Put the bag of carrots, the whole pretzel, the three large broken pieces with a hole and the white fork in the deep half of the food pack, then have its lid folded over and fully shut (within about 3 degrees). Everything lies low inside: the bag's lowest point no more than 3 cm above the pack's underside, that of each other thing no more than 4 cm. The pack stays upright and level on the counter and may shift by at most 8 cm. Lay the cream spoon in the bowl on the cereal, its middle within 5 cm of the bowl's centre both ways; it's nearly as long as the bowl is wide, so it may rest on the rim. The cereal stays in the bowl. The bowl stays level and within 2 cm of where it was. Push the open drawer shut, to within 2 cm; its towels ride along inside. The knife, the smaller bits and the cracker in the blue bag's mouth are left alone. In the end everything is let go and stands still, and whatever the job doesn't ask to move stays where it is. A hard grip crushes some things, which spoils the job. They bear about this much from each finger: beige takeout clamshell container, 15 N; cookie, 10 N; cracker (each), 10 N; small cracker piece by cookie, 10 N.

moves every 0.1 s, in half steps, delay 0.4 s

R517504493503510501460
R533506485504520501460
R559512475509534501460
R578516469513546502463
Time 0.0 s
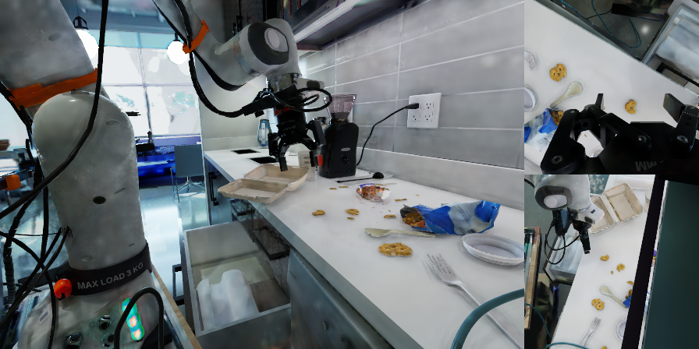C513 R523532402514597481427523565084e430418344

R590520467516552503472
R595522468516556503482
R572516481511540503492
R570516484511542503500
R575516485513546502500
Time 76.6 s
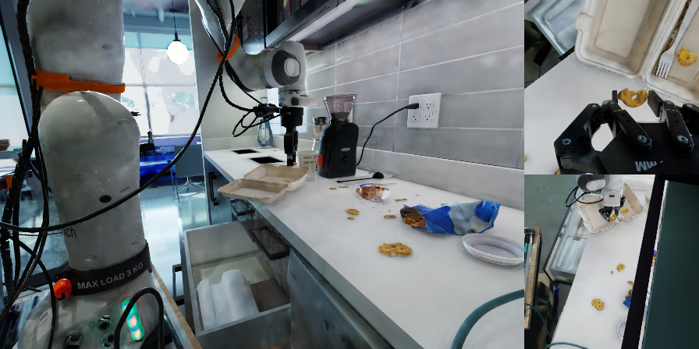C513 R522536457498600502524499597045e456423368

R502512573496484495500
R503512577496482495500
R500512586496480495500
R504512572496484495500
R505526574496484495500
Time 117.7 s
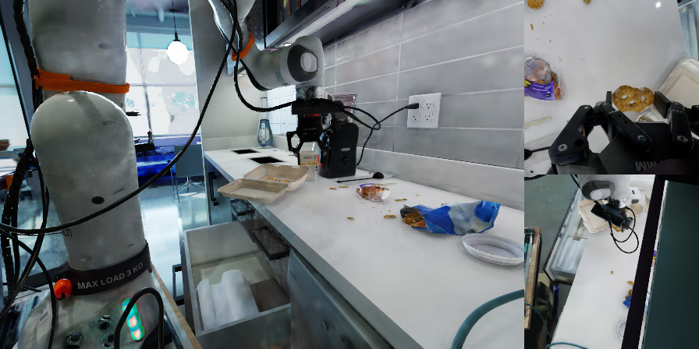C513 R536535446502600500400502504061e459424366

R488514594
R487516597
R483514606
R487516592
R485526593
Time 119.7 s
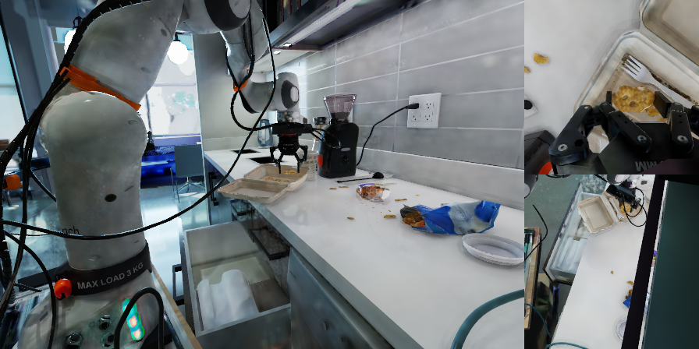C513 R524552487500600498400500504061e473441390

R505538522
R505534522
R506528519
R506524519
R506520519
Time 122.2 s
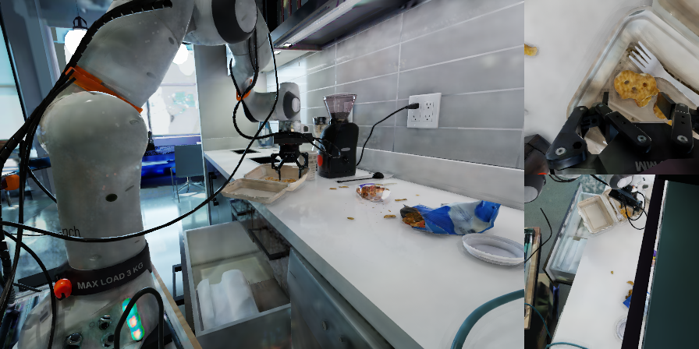C513 R525559491500600500400500504069e475445393

R499498496
R499498496
R499498496
hold
hold
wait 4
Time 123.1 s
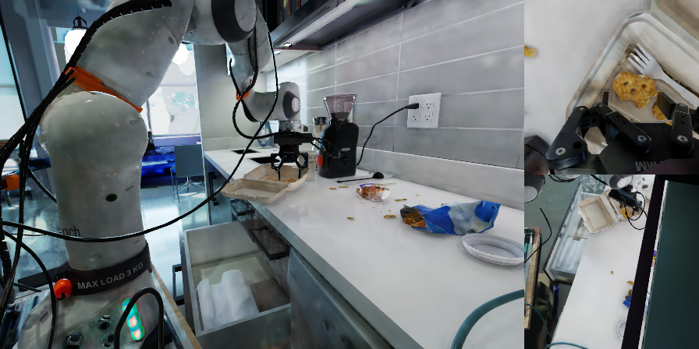C513 R524559491499600500400499504068e475445393

R502484499500510500500
R506468498500520500500
R509442495499534498500
R513424494499546498500
R517418493499554498500
R520420491499556498500
R527432487499558498500
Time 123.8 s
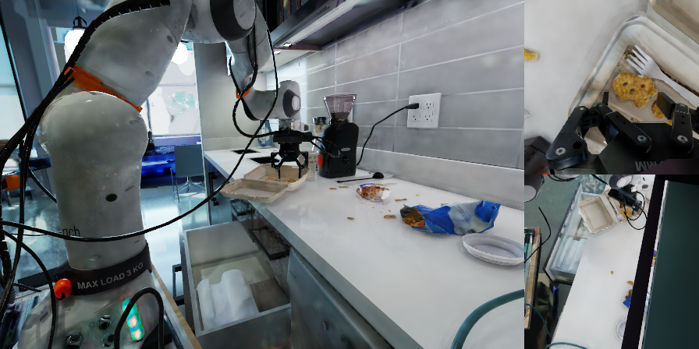C513 R524557490499600500400499508068e474444392

R534444483499558498500
R543460478498560501515
R550470474498560501515
R560482471498560501513
R565492467499560498500
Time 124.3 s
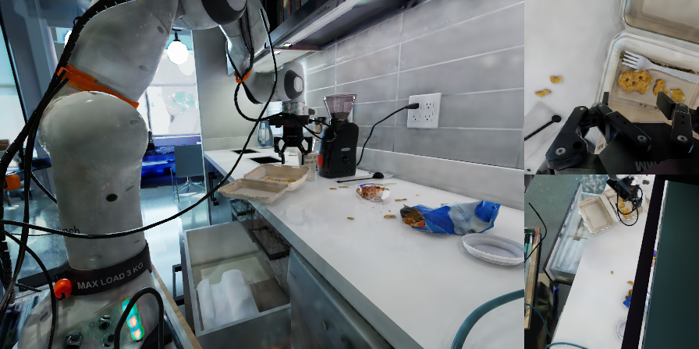C513 R528542487500600500408500539068e471439388

R570498463499560498500
R571500461500560500500
R573500460500560500500
R574500462500558500500
R574502462500558500500
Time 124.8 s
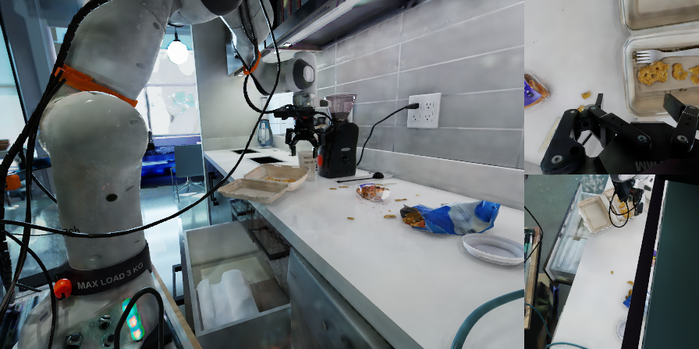C513 R538537479500600500428500569083e471437385

R575504464498558501500
R575506464498560501500
R578508467498560501500
R580510468498560501500
R581514470498558501500
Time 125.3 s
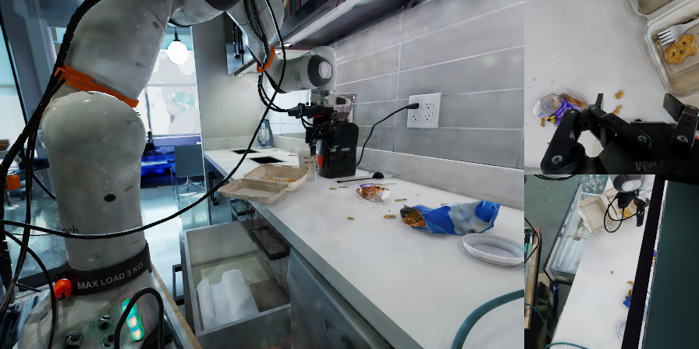C513 R552537469500600500457500590083e474437383

R581516470499558503500
R581518472499558503500
R578522473498560501500
R573526479498558501500
R552526492498542501500
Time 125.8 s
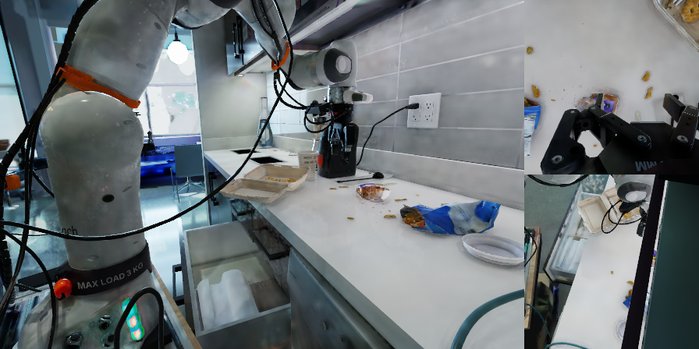C513 R565535458500600500492500600083e477438382

R542534499498528501500
R536538501498518501500
R534538502498512501500
R534538502498510501500
R535534504500508500500
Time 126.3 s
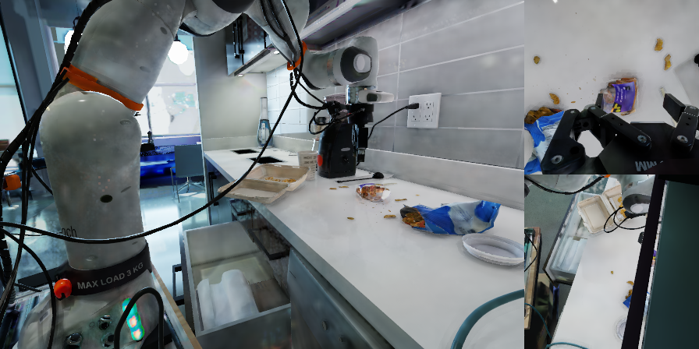C513 R576537451500600500523500597083e481441382

R532532507500508500500
R530530507499506498500
R530530507499506498500
R530530509499506498500
R528528510
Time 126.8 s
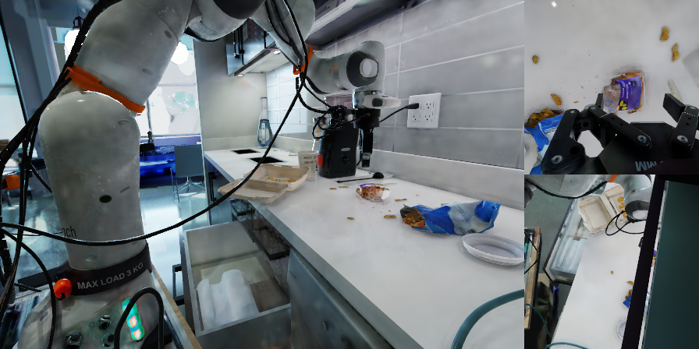C513 R580540448499600500529500596083e483444382

R525524513
R522522516
R520520517
R518518517
R516518516
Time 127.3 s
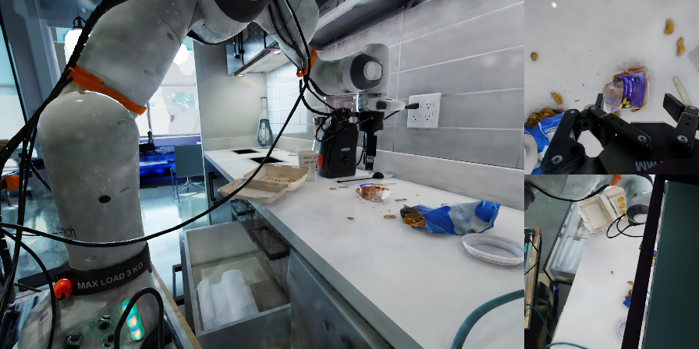C513 R582542446499600500530501595083e485445383

R512514511
R507508508
R501500504
R498496501
R496494499
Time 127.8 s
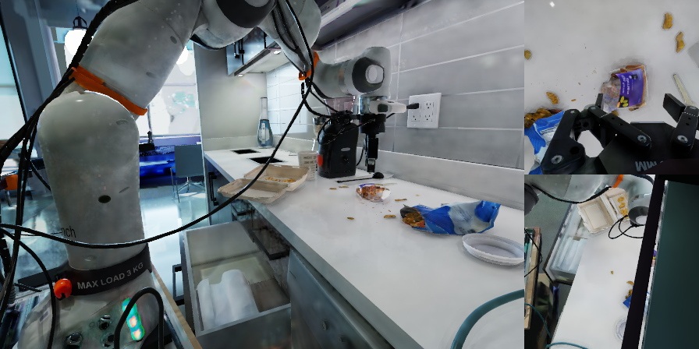C513 R584544448499600500532501595083e486447384

R495496497
R494496495
R494498495
R496498495
R496498495
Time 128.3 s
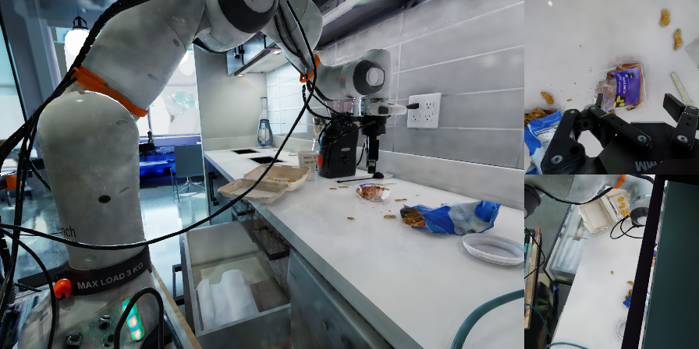C513 R585545449500600500532500595083e487449384

R496498493
R496498493
R499524492500494500500
R501550491500488500500
R506570492500484500500
R512582492499482498500
R513580496499486498500
R515574500499490498500
R513550502499492498500
R513530502499494498500
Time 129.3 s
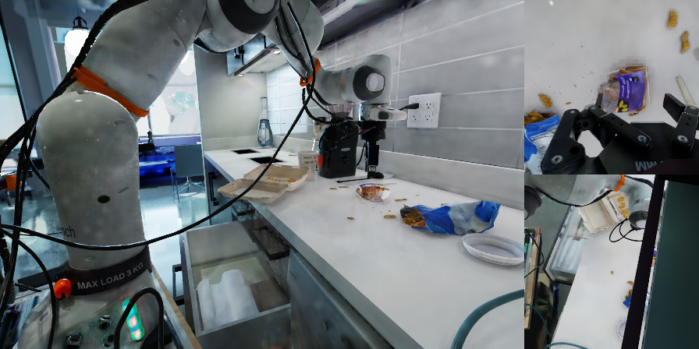C513 R584550448499600500529500596083e488450384

R513514502499494496500
R513506502501494496500
R513506502501494496460
R511506503499494498460
R509508501499496498460
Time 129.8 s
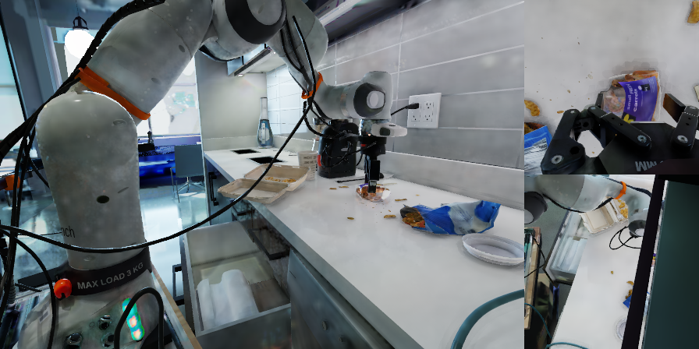C513 R584560447498600500526501596083e490453385

R507508502499498498460
R506508500499498498460
R504510501500500500460
R504510501500500500460
R502510499500500500460
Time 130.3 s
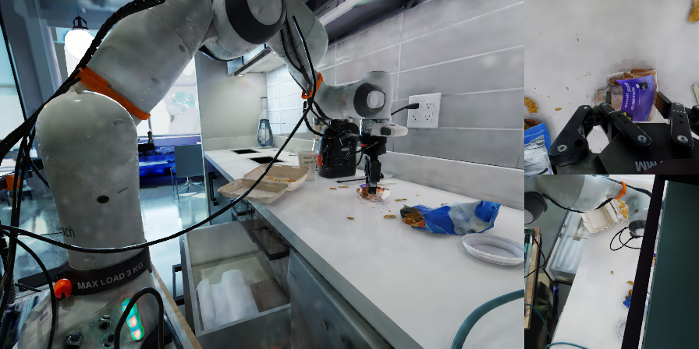C513 R585560448499600500524500597060e490453385

R502510499
R502510499
R502508499
R502506499
R500480500
R500454500
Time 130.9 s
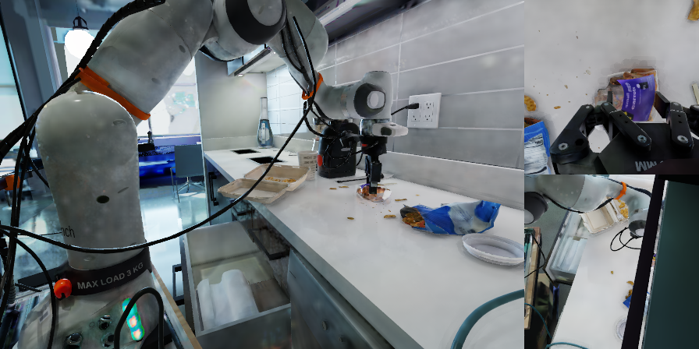C513 R586560448500600500524500597058e491453385

R500428500
R497404499
R491412497499500503460
R486428494497500503460
R481450491497500503460
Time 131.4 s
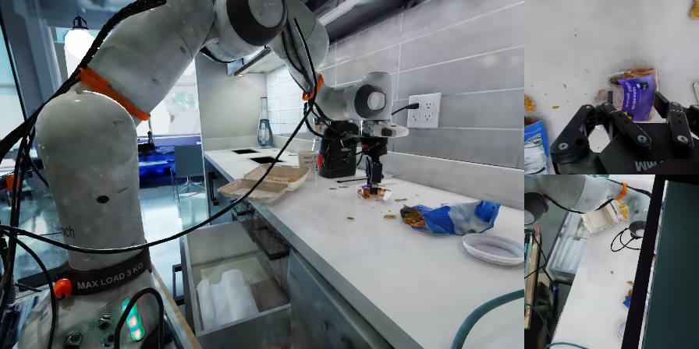C513 R587560448500600500524500597056e491454386

R481462491497500503467
R500500500500500500477
R500500500500500500487
hold
R501496502
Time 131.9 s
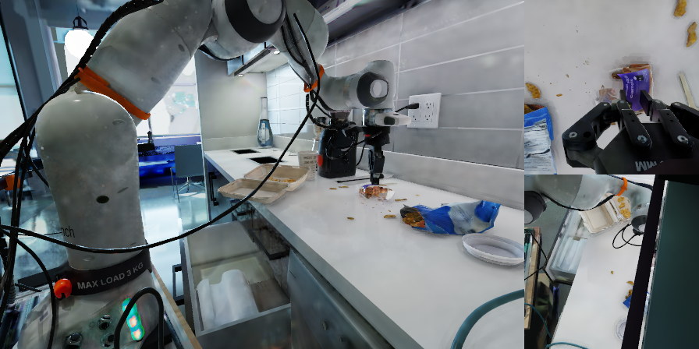C513 R588553449501600500523499597018e490453385

R501494502
R503494501
R504490505501500497540
R506486506503498497540
R507482508503498497540
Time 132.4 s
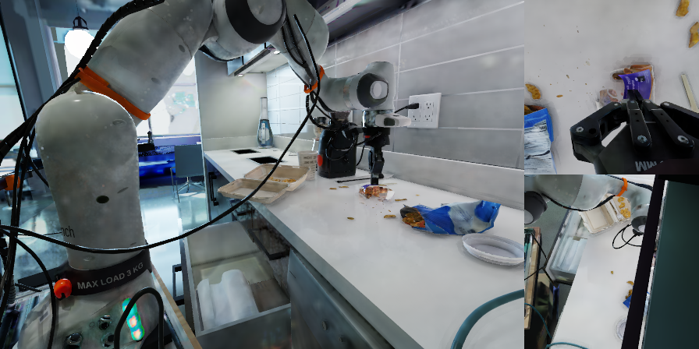C513 R588553448501600500523500597000e491453385

R505480509503496497540
R502482508503496497540
R500486506502498499540
R497490503502498499540
R497490503502500499535
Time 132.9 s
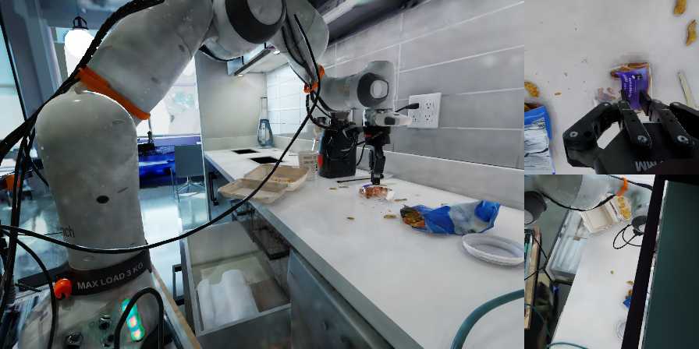C513 R589553449502600501523499597025e491453385

R495508504502500499526
R494522502502500499517
R494530502500500500508
R494536500
R496534501
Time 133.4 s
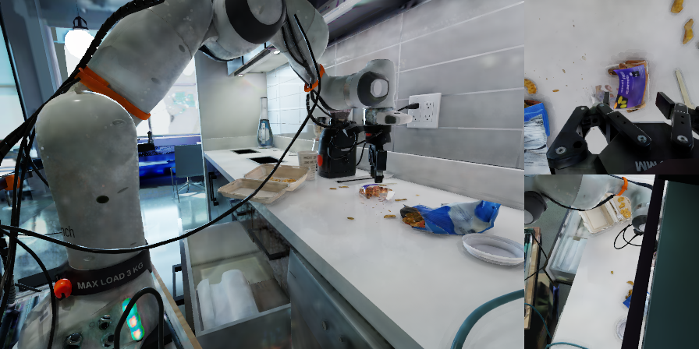C513 R590552450503600502522498598071e491453385

R496530501
R496526501
R494522502
R494522500
R494520500
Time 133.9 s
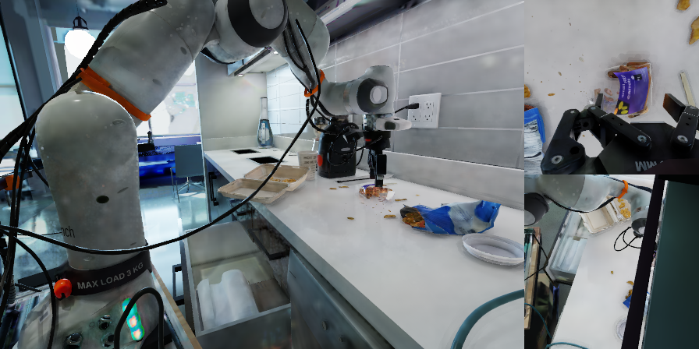C513 R590556450503600501522498598084e491454386

R494516500
R494510500
R494506500
R494502500
R494502500
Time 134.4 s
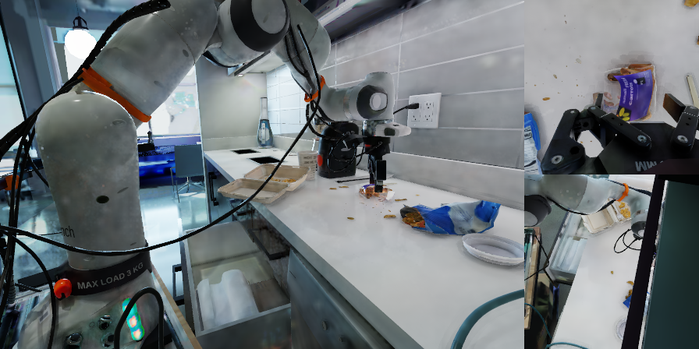C513 R590560450503600501522498598084e492456386

R496502499
R496500499
R496498499
R497496499
R497496499
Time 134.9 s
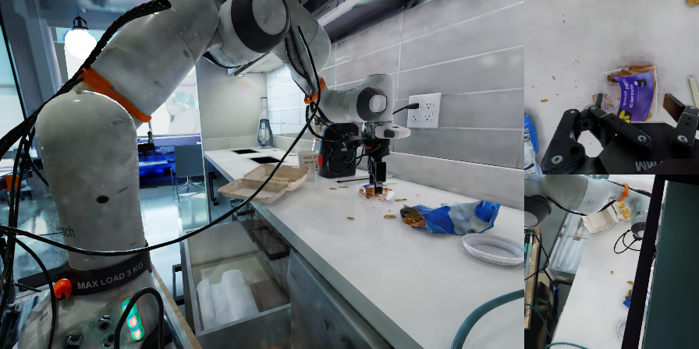C513 R590562450503600501522498598084e492456386

R497496499
R497496499
R497496499
R497496499
hold
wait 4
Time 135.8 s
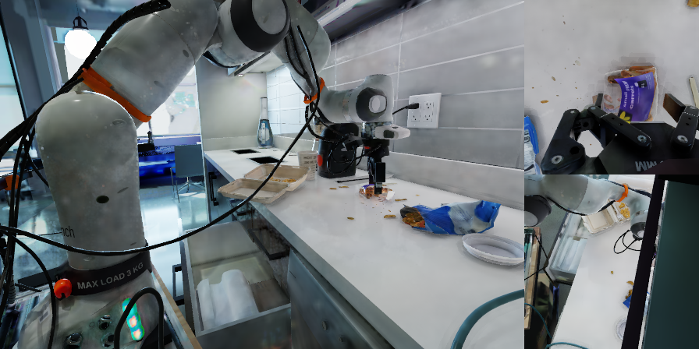C513 R590562450503600502522498598084e492456386

hold
R501500502501500502460
R501500502501500502460
R501500502501500502460
R501500502501500502460
R500502500501500502460
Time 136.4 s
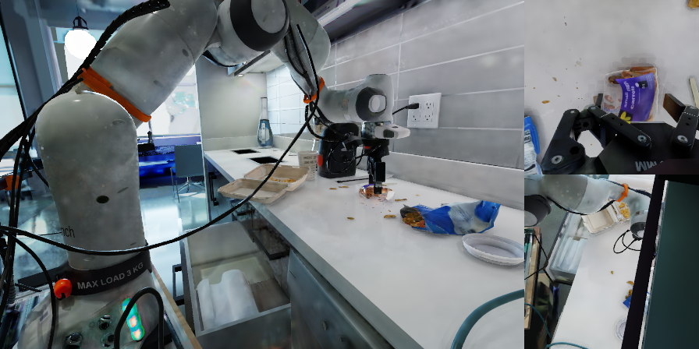C513 R589561450503600502522498598082e492456386

R500504500501500502460
R500504500501500502460
R500504500501500502460
R500504500
R500504500
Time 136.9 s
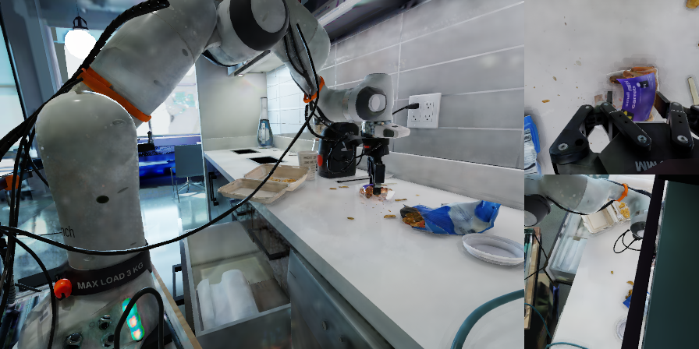C513 R590561450504600502522498598059e492455386

R500504500
R500504500
R500504500
R501504502
R501504502
R501504502
R501504502
R501504502
R501504502
R501504502
R501504502
R501504502
R501504502
R501504502
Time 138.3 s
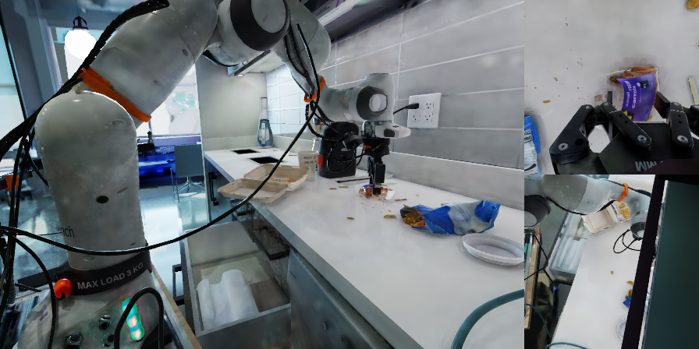C513 R589561450503600502522498598058e492456386

R501504502
R501496502
R501486502
R501476502
R501468502
R501450502
R503434501
R504418499
R501408497
R498420494
R496436493
R495454491
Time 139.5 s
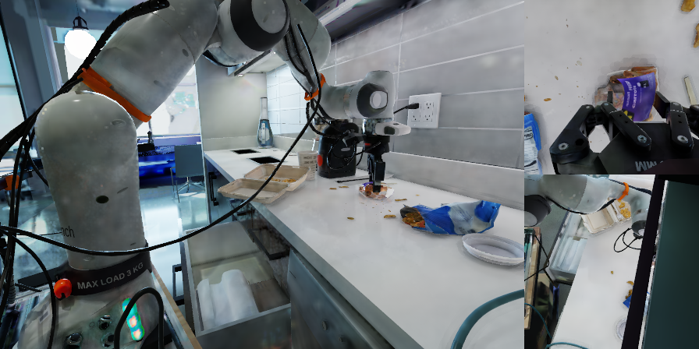C513 R589558450502600502521498598058e492456386

R495464491
R495468491
R495470491
R495476491
R495486491
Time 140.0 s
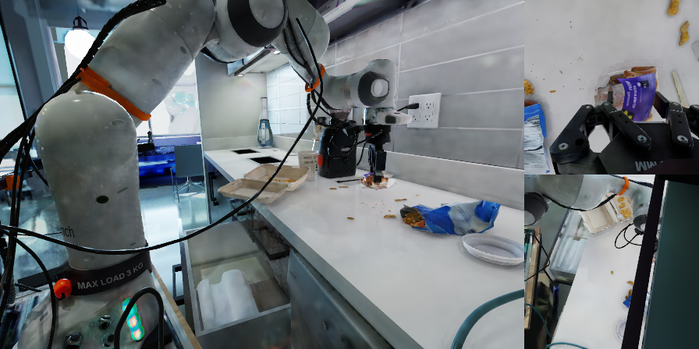C513 R590552451502600502521498598057e491454385

R495498491
R498506492
R501508496
R504504499
R506502500
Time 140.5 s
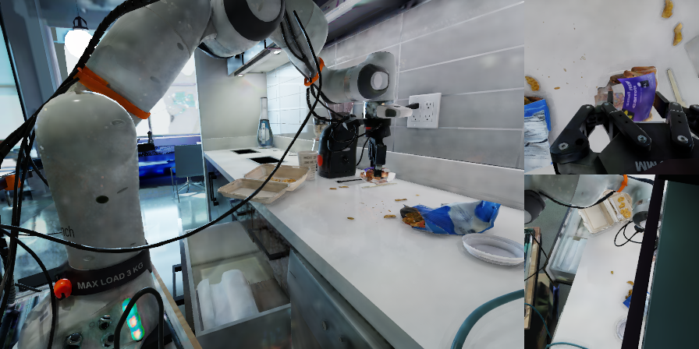C513 R590547451502600503521497598057e490452384

R507500502
R507500502
R508500504
R505500503
R503500503
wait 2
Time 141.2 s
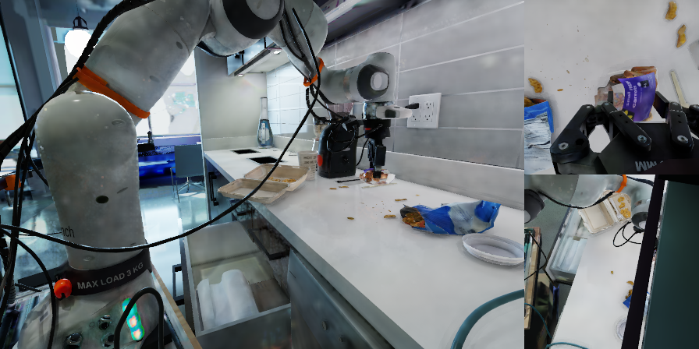C513 R589548450502600502522497598057e490451384

hold
R492478507499490498490
R483454512499482498490
R456432527501468497490
R432420536501458497490
R410436541500454500490
R398458541499456503490
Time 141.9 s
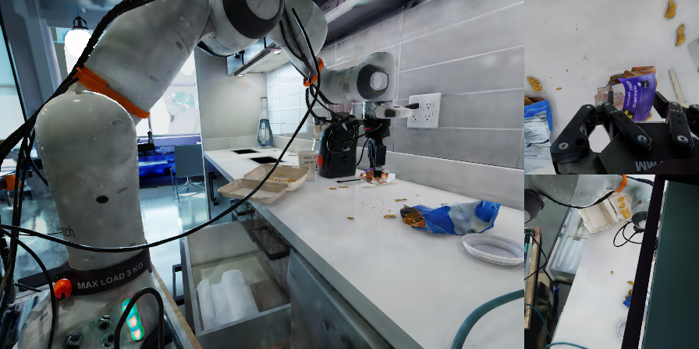C513 R589547450503600502520497598056e489450384

R396478535497460503490
R400492534497462503490
R404496535499462503490
R406498536500462500490
R432498524500472500490
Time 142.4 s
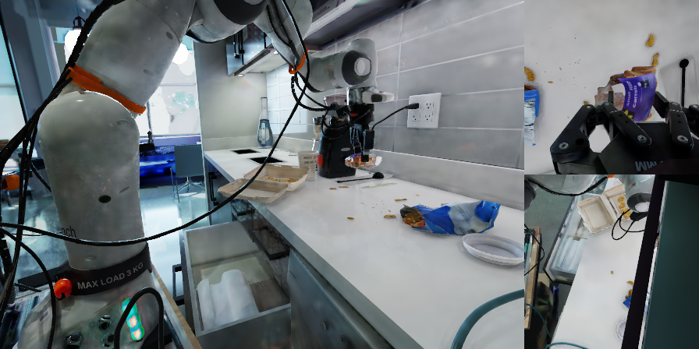C513 R579536460506600504498496600056e483444383

R432496524502472499490
R431496528502470499490
R421494536501466497490
R437494526501474497490
R433494527501472497490
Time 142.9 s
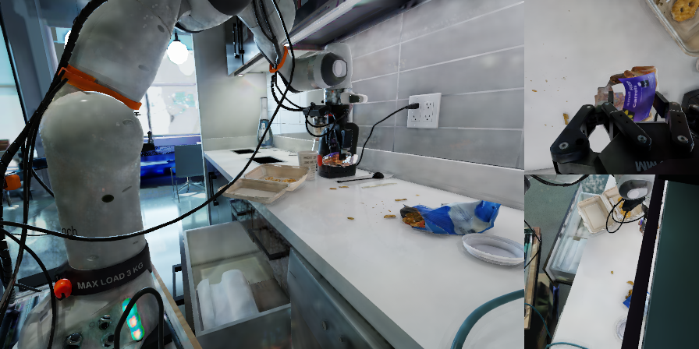C513 R563536468504600504478497598056e477439383

R430494531501470497490
R423494535502466499490
R440494528500474500490
R438494528499474498490
R434494531501472497490
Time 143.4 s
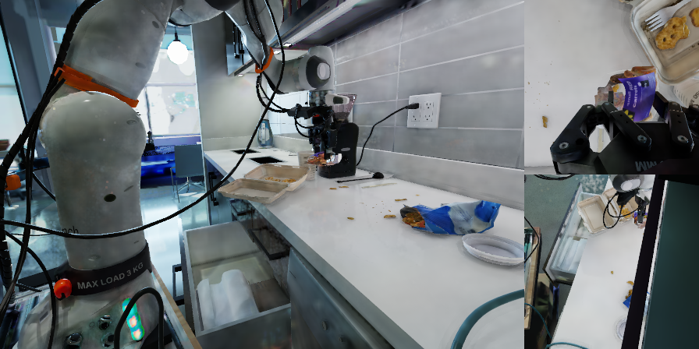C513 R551536475504600505463497593056e473437383

R424494539501466497490
R442494529502474499490
R440492529502474499490
R439492532501472497490
R428494538501466497490
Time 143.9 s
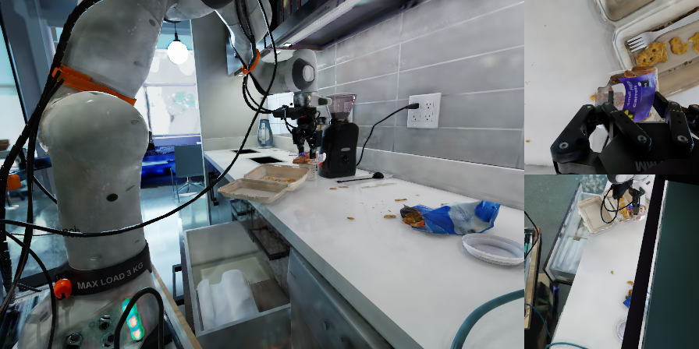C513 R538536482504600506448497586056e469435384

R444494528501474497490
R439496532501472497490
R438496535501470497490
R430498539501466497490
R427512542502468499490
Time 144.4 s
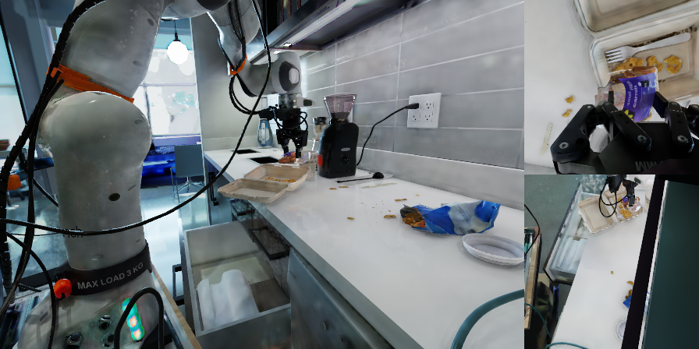C513 R526536489504600507435497576055e466435385

R428528544502470499490
R443536537502474499490
R462554531502482499490
R478564524502488499460
R489568518501494502462
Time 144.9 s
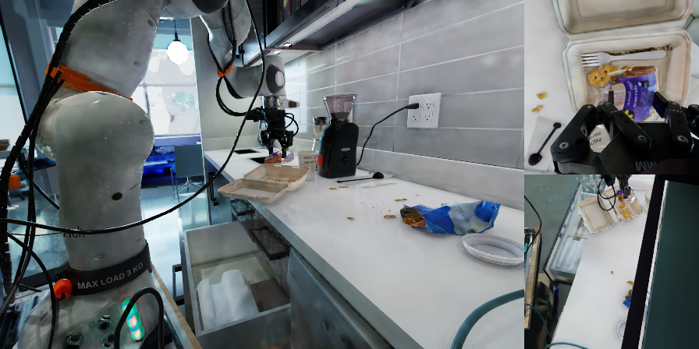C513 R513537496503600507423498564055e464434387

R494558514501496502470
R500500500500500500479
R500500500500500500489
R500490500
R499494498
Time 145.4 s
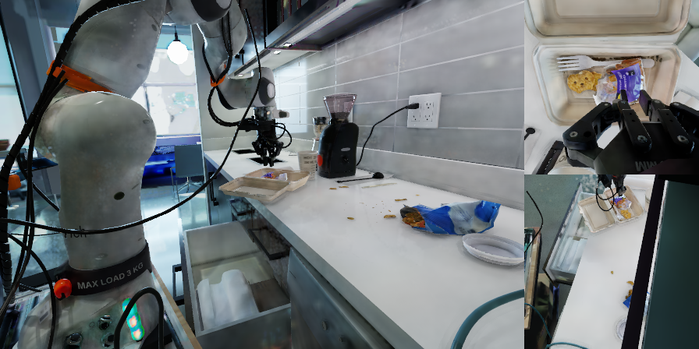C513 R505546500503600508418498557016e463436390

hold
hold
R501496497496496501540
R504496499492492502540
R506496498487486504540
R509496501483480507540
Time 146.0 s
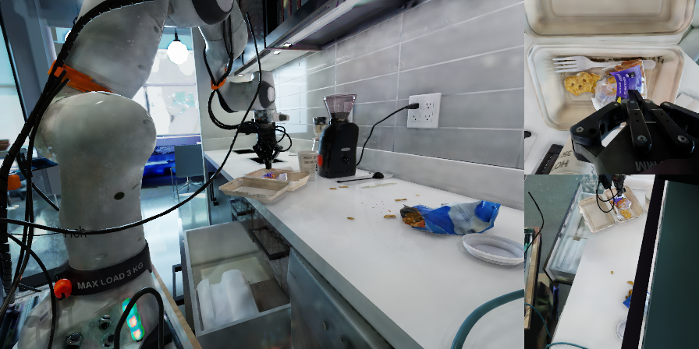C513 R505547500503600508418498557000e464437391

R509498510487482506540
R509504514492488507540
R507524515495492506540
R504542513497494505535
R504554513497496505526
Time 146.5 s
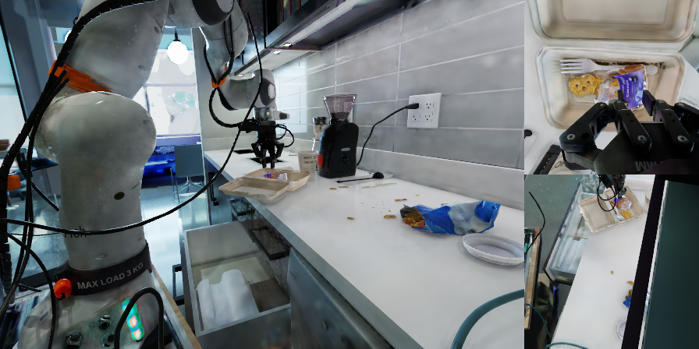C513 R505546498502600502415501553035e464438391

R505558515499496503517
R508554518501496502507
R508546518
R508540518
R507534517
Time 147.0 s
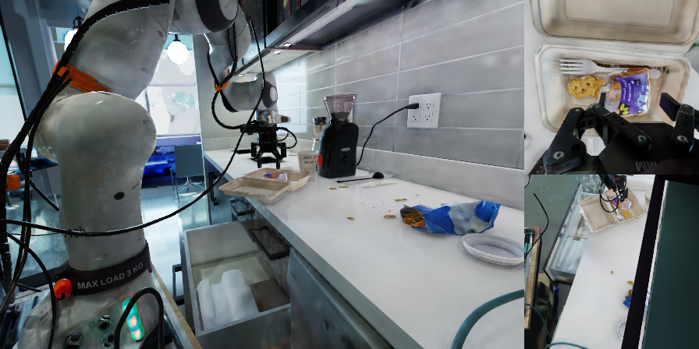C513 R505550498501600499413501550080e466440394

R507524517
R507516515
R509510514
R509508514
R509508514503500501460
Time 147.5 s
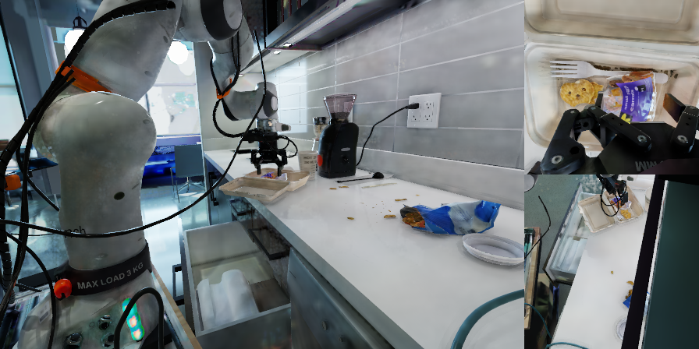C513 R505557498500600498413501549084e467443396

R509508514503500501460
R508508512503500501460
R506506511503498501460
R504506507503498501460
R503506503500498500460
